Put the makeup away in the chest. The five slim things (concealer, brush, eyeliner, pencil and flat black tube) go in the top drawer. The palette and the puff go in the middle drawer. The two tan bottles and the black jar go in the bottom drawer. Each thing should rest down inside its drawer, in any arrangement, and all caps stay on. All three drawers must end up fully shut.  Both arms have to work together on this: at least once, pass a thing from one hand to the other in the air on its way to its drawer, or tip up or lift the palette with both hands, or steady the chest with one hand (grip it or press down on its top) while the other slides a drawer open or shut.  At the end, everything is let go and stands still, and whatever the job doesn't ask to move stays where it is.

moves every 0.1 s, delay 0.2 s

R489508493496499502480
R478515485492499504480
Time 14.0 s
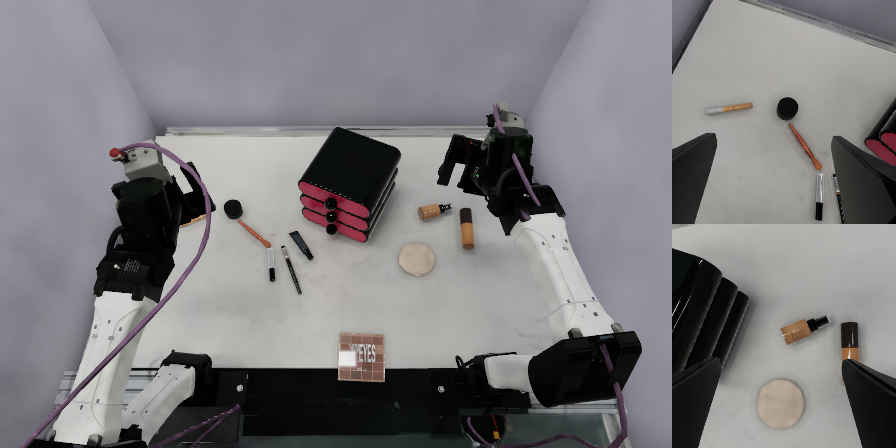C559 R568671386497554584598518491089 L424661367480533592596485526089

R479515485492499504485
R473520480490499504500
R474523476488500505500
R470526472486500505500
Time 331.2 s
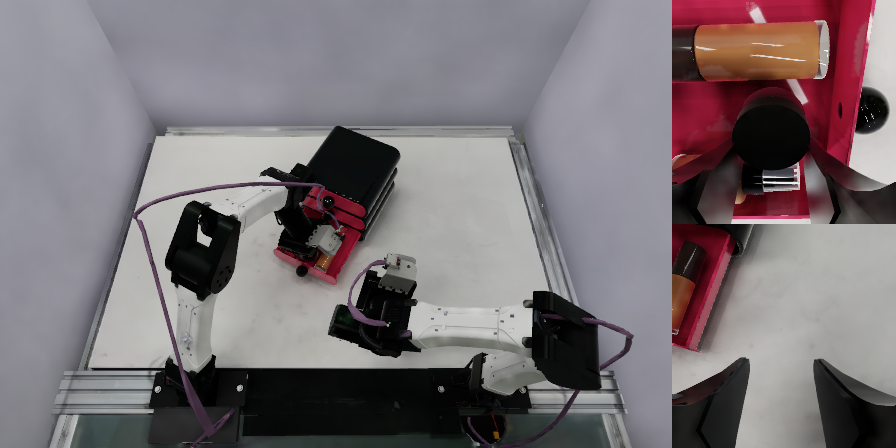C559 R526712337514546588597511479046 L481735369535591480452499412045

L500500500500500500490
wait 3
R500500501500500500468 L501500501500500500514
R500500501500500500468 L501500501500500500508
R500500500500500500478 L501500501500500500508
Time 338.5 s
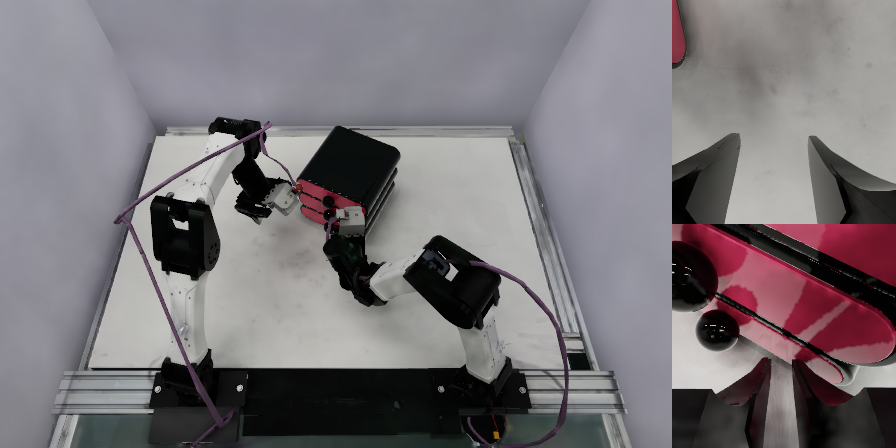C559 R507731382497533594600497504014 L457714383535591479451498413053

R501497502 L499498501
R501497502 L499498501
R501497502 L499498501
R501497502 L499498501
R495495492501501501540 L499498501
R490493482501501501540 L499498501
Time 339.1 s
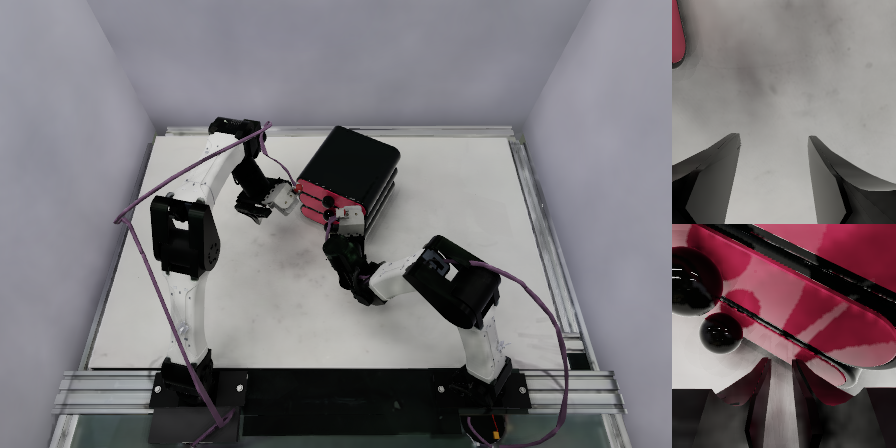C559 R507731383497533594600497504014 L457714383535591479452498413053

R484490470501501500532 L500498501
R484488464501502499506
R482487461
R489486472
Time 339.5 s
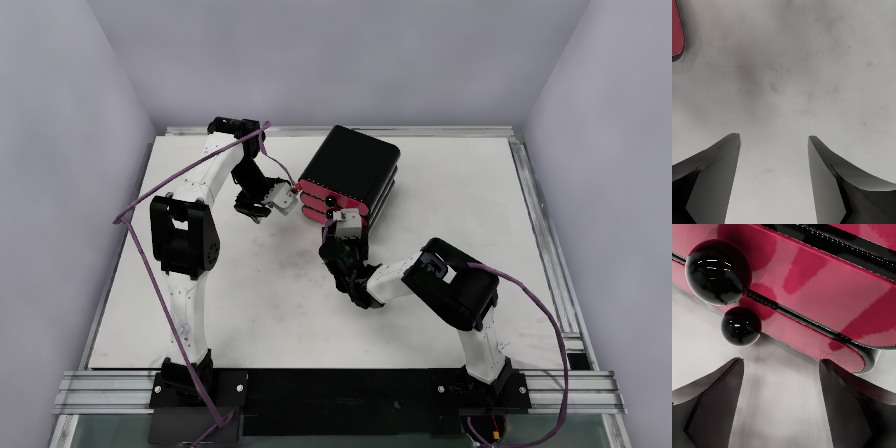C559 R502730376496532595600498505057 L457714384535591479452499412053

R494485478
R498486481500503500500
R496487479
R494487478
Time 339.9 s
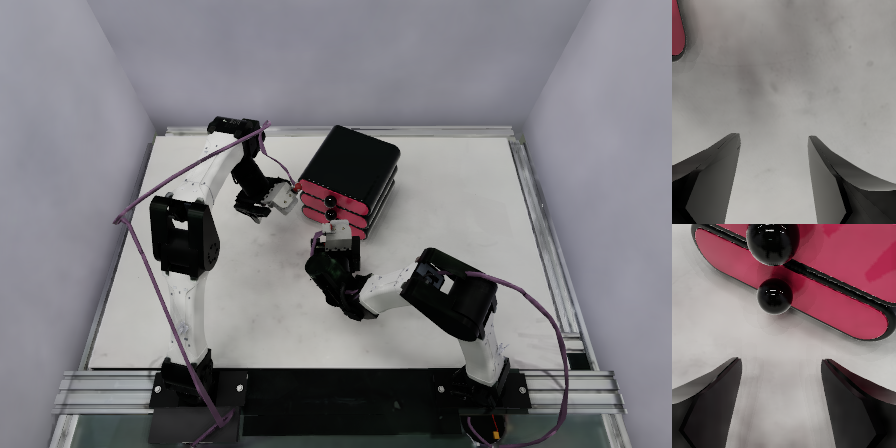C559 R499728371497531595600498504057 L457714384535591479452499412053

R495488480
R498489482
R498490483
R498489484
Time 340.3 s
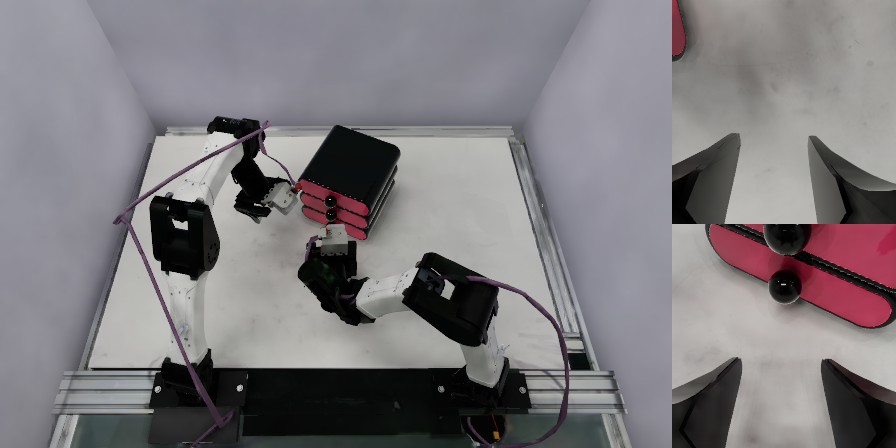C559 R497727368497531595600498504057 L457714384535591479452499412053

R497488484
R499489486
R500490488
R501491490
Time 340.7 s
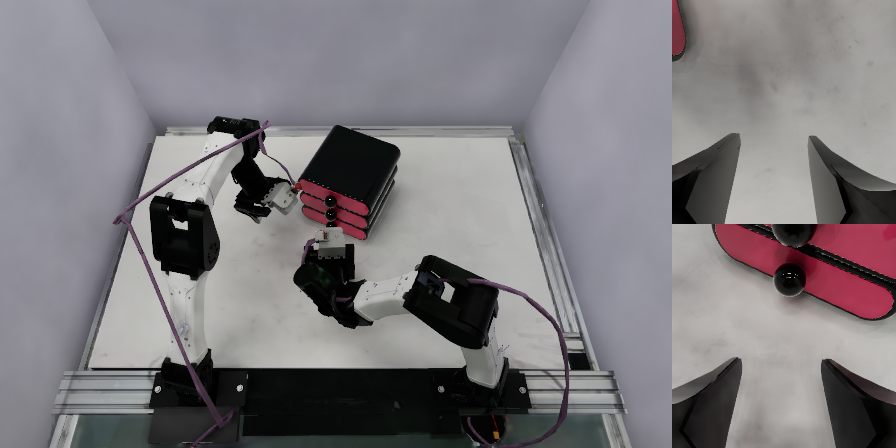C559 R495726366497531595600498503057 L457714384535591479452499412053

R501491491
R501491491
R501491491
R501491491
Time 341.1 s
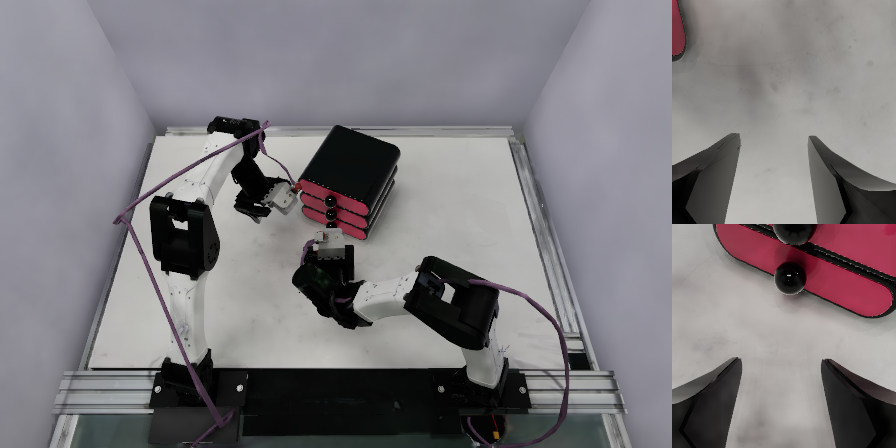C559 R496726366498532595600498503057 L457714384535591479452499412053

R501491491
R501491491
R501491491
R501491491
R501492492
R502496494
R503502497
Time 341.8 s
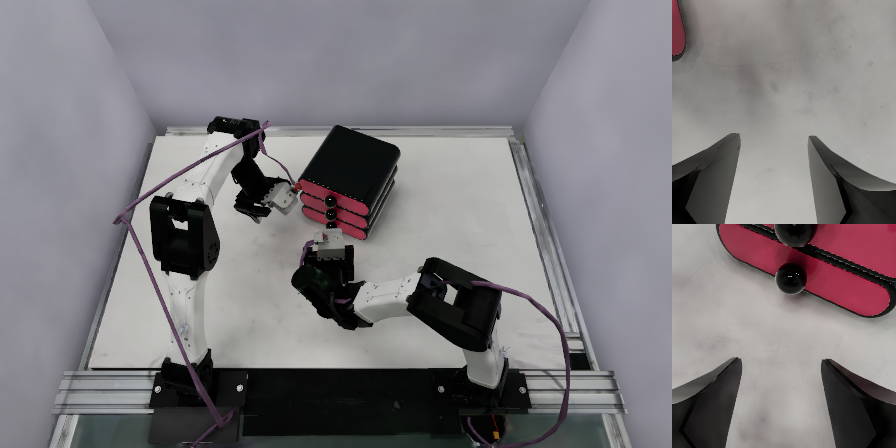C559 R495723364497531595600499504057 L457714384535591479452499412053

R503505499
R503505499
R502505499
R502505499
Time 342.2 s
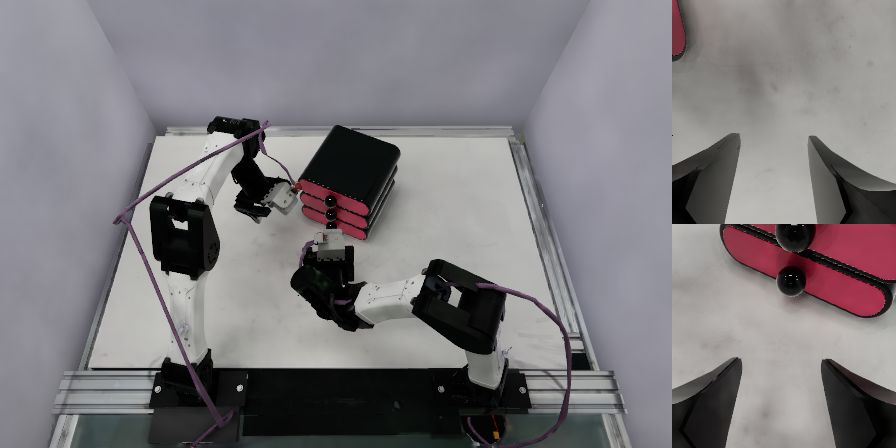C559 R495723364498531595600499503057 L457714384535591479452499412053

R502505499
R502505499
R502505499
R502505499
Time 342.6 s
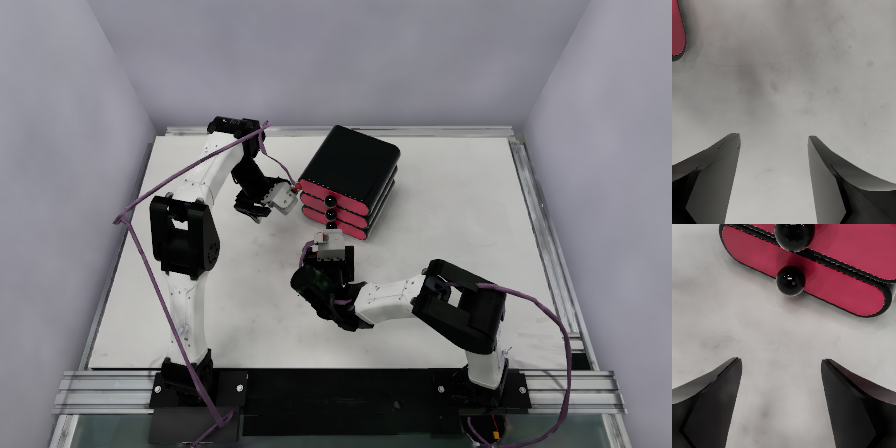C559 R495723364498531595600499503057 L457714384535591479452499412053

R502505499
R502504499
R502504499
R502504499
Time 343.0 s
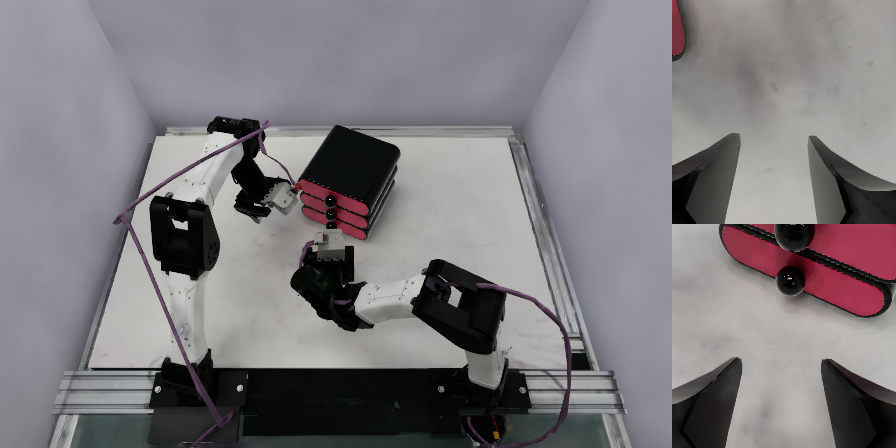C559 R495723364498531595600499503057 L457714384535591479452499412053

R502504499
R501504499
R501504499
R501503500
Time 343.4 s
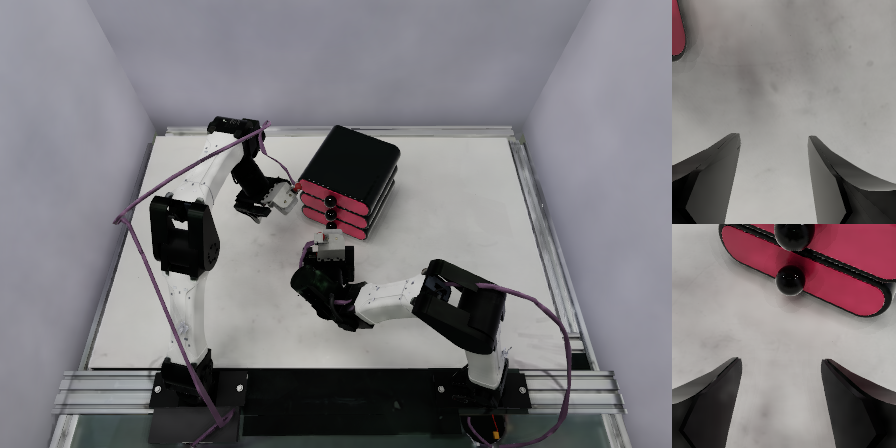C559 R496723364498531595600499503057 L457714384535591479452499412053

R501503500
R501503500
R500503500
R500503500
R500503500
R500503500
done
